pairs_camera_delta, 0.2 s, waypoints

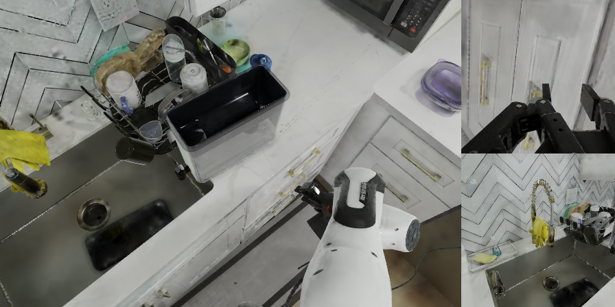R 217 122 941, -46 -13 88, -58 -71 -41, 37. Camera 1118, 0 -45 -89

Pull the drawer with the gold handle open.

position x=+42 y=-14 z=+40 rotation rx=+6.5 ry=+0.0 rz=+5.3 grip=+1
